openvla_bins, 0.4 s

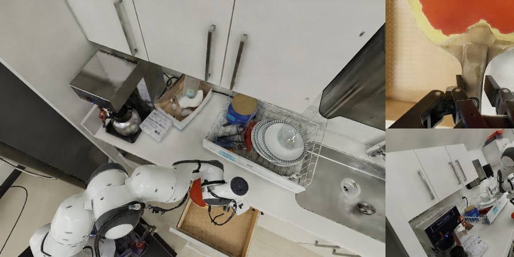R 175 363 1073, 0 44 90, 31 -85 42, 33. Camera 1185, -1 -45 -89

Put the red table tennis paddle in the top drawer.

136 162 139 129 125 123 0
